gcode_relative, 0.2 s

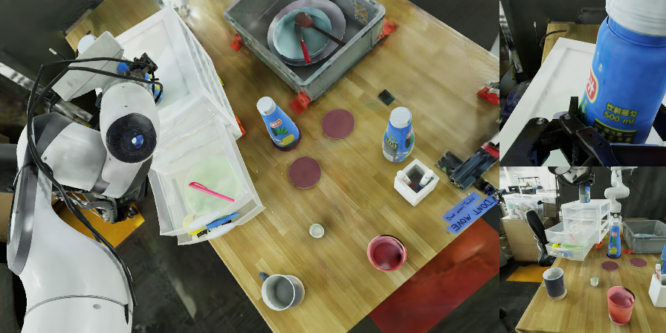R 839 332 411, 65 58 -49, 67 -74 1, 66. Camera 467 -203 979, 26 35 -90, 11 -94 -33

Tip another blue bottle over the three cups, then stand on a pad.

G91 G1 X-8.0 Y-8.1 Z16.0 A0.2 B0.1 C2.6 S26.2
